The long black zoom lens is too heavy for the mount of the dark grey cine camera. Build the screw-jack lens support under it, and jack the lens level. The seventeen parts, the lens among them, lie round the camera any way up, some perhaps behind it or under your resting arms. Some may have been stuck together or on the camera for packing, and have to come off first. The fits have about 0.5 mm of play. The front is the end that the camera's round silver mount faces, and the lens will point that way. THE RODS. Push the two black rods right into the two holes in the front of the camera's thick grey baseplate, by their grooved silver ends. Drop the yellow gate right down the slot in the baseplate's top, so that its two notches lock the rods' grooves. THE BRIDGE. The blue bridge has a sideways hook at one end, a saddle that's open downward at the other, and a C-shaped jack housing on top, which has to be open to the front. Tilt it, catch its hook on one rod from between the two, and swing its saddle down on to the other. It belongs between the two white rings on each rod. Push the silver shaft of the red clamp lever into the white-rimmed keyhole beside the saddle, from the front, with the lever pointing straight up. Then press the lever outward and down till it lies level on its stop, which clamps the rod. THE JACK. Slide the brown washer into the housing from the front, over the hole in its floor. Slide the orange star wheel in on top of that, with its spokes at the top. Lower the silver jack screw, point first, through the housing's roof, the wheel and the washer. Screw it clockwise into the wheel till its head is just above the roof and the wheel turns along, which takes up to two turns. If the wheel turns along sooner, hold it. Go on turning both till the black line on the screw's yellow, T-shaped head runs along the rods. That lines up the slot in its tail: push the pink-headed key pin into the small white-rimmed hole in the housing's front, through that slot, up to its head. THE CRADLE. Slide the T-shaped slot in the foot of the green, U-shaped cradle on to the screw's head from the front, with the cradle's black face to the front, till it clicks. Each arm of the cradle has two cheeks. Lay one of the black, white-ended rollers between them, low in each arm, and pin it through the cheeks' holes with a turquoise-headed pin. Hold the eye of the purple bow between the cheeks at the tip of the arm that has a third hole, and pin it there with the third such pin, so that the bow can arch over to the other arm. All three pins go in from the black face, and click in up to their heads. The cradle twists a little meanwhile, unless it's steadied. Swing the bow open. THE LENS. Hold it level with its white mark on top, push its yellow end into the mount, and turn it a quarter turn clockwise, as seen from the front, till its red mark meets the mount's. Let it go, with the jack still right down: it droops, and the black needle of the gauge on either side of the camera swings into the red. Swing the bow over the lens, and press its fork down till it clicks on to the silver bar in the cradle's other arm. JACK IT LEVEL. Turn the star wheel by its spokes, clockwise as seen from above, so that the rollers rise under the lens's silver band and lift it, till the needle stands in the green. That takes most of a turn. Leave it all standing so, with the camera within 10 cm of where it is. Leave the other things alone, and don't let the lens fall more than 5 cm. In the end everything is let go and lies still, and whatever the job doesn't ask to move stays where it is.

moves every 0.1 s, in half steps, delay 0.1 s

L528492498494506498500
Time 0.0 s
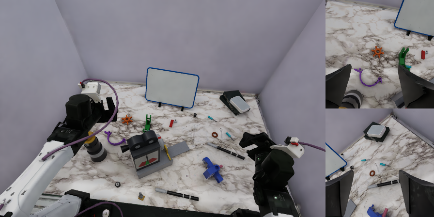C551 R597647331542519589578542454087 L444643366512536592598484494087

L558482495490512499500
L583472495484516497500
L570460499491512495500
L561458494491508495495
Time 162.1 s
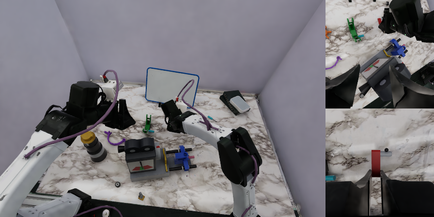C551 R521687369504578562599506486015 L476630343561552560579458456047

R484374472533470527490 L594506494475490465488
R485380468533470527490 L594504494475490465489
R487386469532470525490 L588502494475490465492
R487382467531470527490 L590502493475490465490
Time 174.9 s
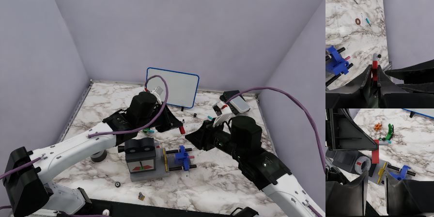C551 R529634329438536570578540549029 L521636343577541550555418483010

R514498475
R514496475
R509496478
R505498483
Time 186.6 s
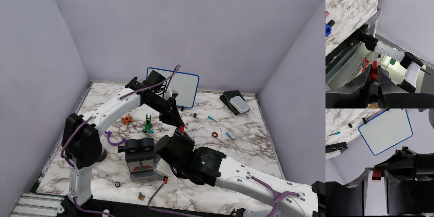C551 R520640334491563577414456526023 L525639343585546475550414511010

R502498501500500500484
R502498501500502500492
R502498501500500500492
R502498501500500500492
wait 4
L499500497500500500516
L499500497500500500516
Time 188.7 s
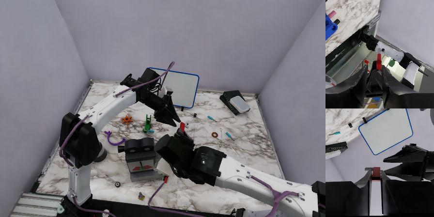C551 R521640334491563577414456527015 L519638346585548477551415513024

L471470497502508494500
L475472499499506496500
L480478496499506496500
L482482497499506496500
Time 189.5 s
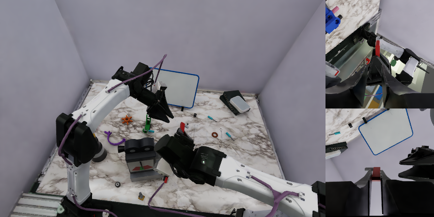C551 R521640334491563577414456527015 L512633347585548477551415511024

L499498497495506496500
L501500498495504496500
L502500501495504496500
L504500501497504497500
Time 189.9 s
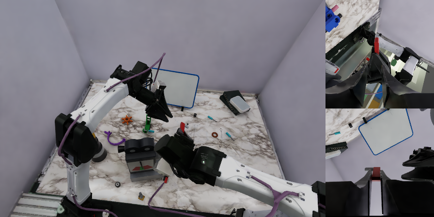C551 R521640334491563577414456527015 L512632346585547477551415511024

L504502501497504497500
L503506503
L501510503
L501508503
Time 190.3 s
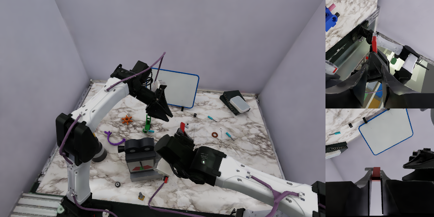C551 R521640334491563577414456527015 L512632346585546475550414511024

hold
hold
hold
hold
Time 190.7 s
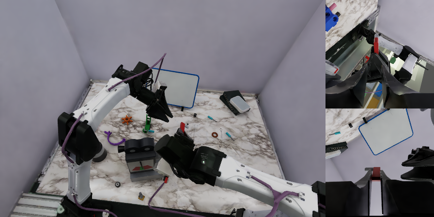C551 R521640334491563577414456527015 L512632347585546474550414511024

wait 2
R501472509 L484510510508498507500
R504442520499502502490 L469520520516498516500
R506416529 L454532527523498522500
R505436525 L461534523519498521500
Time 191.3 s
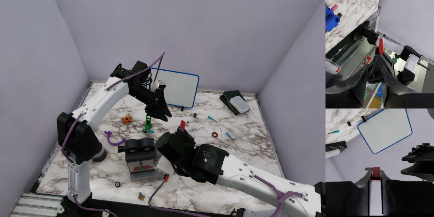C551 R521631336489562578417452527015 L510632348585548477551414507024

R509456524495504496490 L452550527522498530508
R511470524491504495490 L442560530526496537508
R507480523491504495490 L449554528525496533506
R506476527490510505490 L439558533528496536505
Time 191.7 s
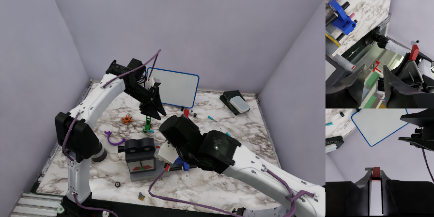C551 R523621340490561579419449529015 L503637352579559484560420499032

R502484528488514511490 L432558537534496540505
R497498524487512508490 L443548528527498534500
R495510528486520517490 L434550532530496539505
R494524525485524522490 L427552532533496542500
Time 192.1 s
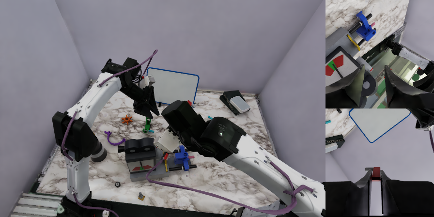C551 R524616343491563577424446535015 L496643358571570493569428491037

R491524522485522521490 L438544523528498536500
R491526529486526525490 L430542528532496537500
R491528529485530529490 L425538537541496538500
R492524525488526526490 L438528531537498530500
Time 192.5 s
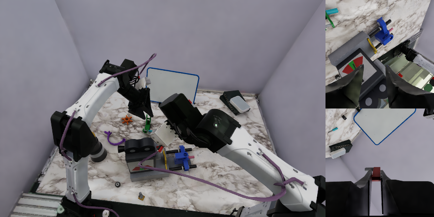C551 R524618346492566575435440546015 L488650361560580501579441485040

R490528526487530527490 L431528539540496533508
R490532526486532531490 L427532546543496537508
R491526522488526526490 L437528539536496532506
R492530527487530527490 L430530543539496535505
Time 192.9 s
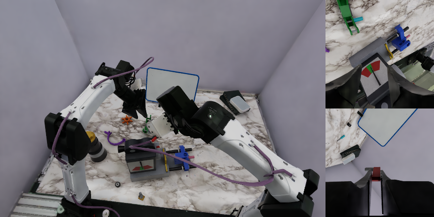C551 R523619350493568573450434557015 L480656365549587512586455478047

R492534527486532531490 L426530550545496537505
R491528522488528526490 L437524541538496533500
R490534526487532527490 L429524547541496536505
R490538526487534529490 L426522556547494538505
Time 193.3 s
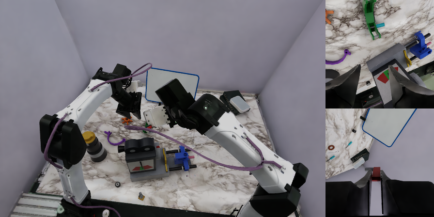C551 R523621353494571571466432565015 L472660369538590523591469473053

R491532522488528526490 L436520545540494532500
R492538525487532527490 L428520549544494535505
R492538525487534529490 L425518560547494536500
R489532522490528526490 L436512551540494532500
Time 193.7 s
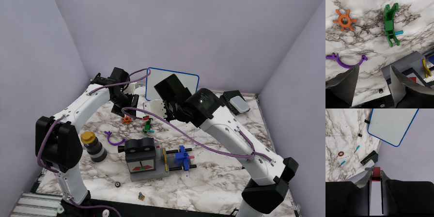C551 R523624356495573568485432571015 L464666373526590536594485470060

R490538524487532527490 L451500541532494525500
R490542524487534529490 L471486533524494516500
R489544530485540535490 L481486521520494510500
R490550532484544537490 L483488514514494509500
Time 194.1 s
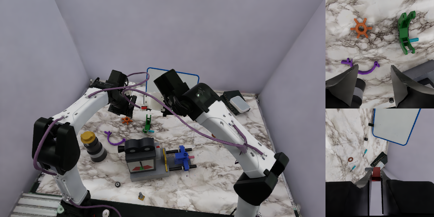C551 R522626359495575566505434575015 L460668377520588543595494469060

R490554531484546537490 L484488510512494508500
R489554528484548537490 L487488507511496505500
R492556527484548539490 L491490503509496505500
R492556527484548539490 L496496501
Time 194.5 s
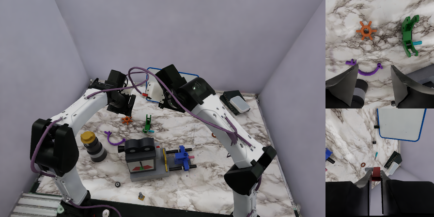C551 R522631363496577563532441574015 L458666378516586548596498470060

R499566523484548539490
R502572521484548537490 L504504501
R504582522484548537490 L504506499
R504588528486548539490 L505506497
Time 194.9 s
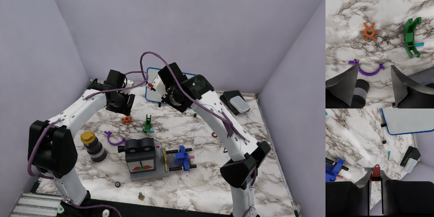C551 R524639365497582558556453569015 L458666379515586550596500471060

R509594524489548541490 L503506499
R513594519494548540490 L503506499
R509568511500538534490 L503506499
R508548507506534535490 L503506499
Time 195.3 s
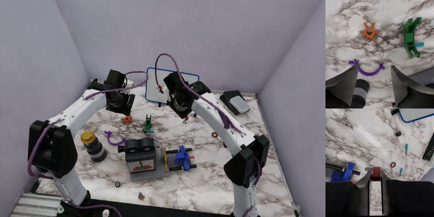C551 R529657365501588548575467558015 L458666379515586550596500471060

R509538505511532537490 L503506499
R518548497510532535490 L501506498
R524556491509532532490 L501506498
R522562490507532532490 L501506498
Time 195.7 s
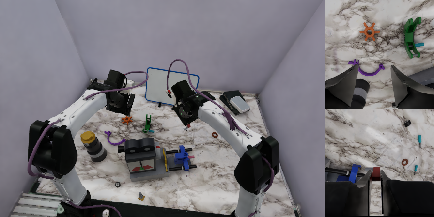C551 R534666362499588548585476546015 L458666379515586550596500471060

R521566486507532532490 L500506500
R512544495508526528490 L500506500
R511542491509524526490 L500506500
R510540488509524526490
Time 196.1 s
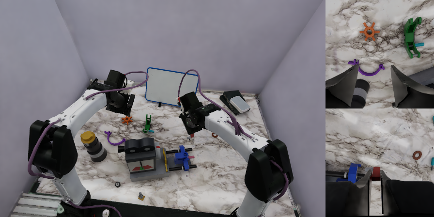C551 R539676357497588547593485535015 L458666379515586549596500471060

R515548479507524525490
R514540483506520521490
R505532489509518519490
R496524492509516518490
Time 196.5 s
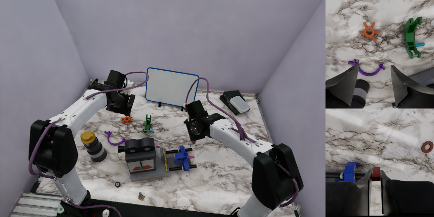C551 R543683352496589546596491525015 L458667379515586549596500471060

R495522490507514517490
R494518492506512514490
R495516494507510513490
R496510499505508510490
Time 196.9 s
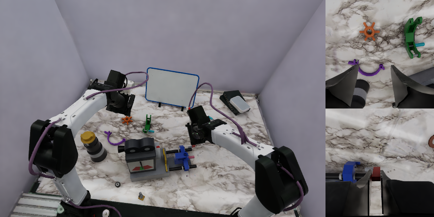C551 R543687349495588547598495520015 L458667379515586549596500471060

R490508499506506508490
R485506502506504508490
R480508498504504508490
R480508496505504506490
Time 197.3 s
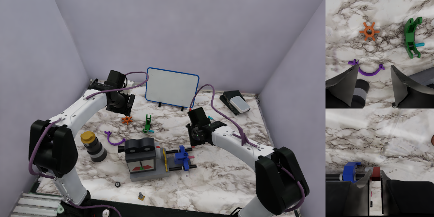C551 R542687349494588548598497518015 L458667379515586549596500472060

R483508495503504505490
R487508496
R494508498
R496508499
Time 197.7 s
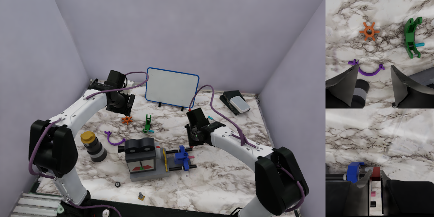C551 R541687349493587548599498517015 L458667379515586549596500472060

R496508499
R496508499
R498506499
R497502501
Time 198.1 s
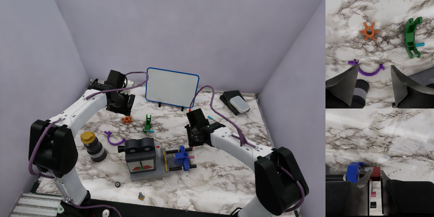C551 R541688348493588548599499516015 L458667379515586549596500472060

R497498503
R499498504
hold
hold
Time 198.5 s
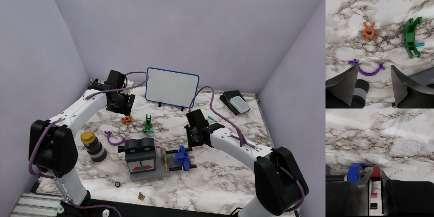C551 R540688349492587549599500516015 L458667379515586549596500472060

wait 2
R499498497504502501490
R495496494508502502490
R494494494511504504490
R489490496513504504490
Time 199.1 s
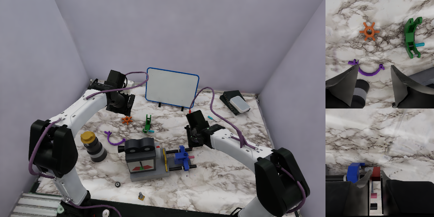C551 R540688348493586551599499515015 L458667379515586549596500472060

R490492499510504503490
R491496501505502504490
R495500503
hold
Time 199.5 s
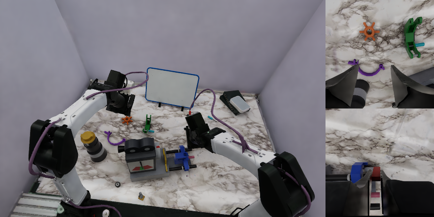C551 R539687348492583555599500514015 L458667379515586549596500472060

hold
hold
hold
R497500501
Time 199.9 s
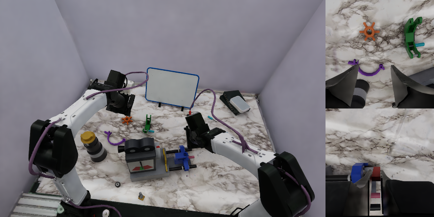C551 R539687348492583555599500514015 L458667379515586549596500472060

R496500499500498500490
R492500498
R486500498
R480500498
R484500499
R483500501
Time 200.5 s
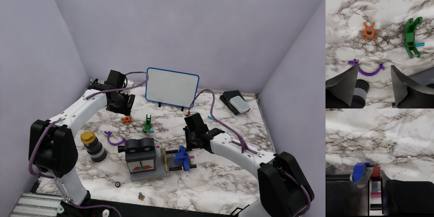C551 R537687347492583556599500514015 L458667379515586549596500472060

R479500500
R479500500
R473500500
R469502499
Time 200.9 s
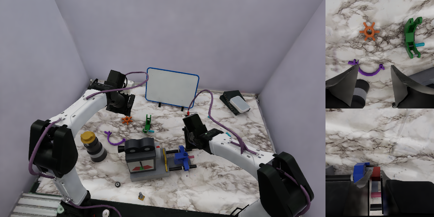C551 R537687347494582557599498513015 L458667379515586549596500472060

R469502499496496505490
R471502499496496505490
R472502502496496507490
R472502502496496507490
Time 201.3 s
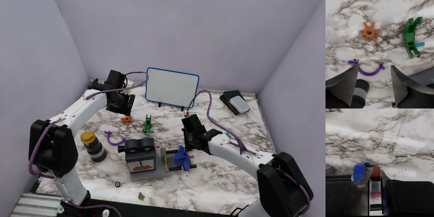C551 R537687347495582557599497512015 L458667379515586549596500472060

R472502502496494507490
R472502502496494507490
R473502500496494505490
R479498500496496505490
R492498500
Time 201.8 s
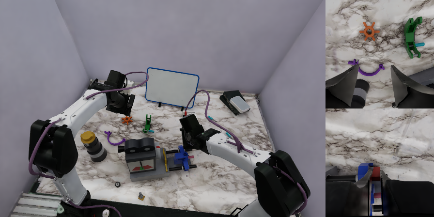C551 R534688347493583556599498514015 L458667379515586549596500472060

R494498500
R496498499
R496498499
hold
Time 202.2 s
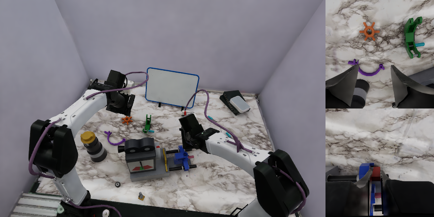C551 R534687347493583555599499514015 L458667379515586549596500472060

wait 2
R497498501497498501490
R495498503494496500490
R495500503490494499490
R499502504489494495490
R505502504494496494490
R503500503495496494490
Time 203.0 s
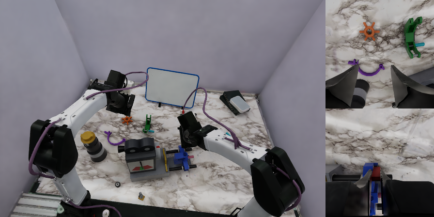C551 R531688348491586551599500516015 L458667379515586549596500472060

R502500501
R500500500
hold
hold
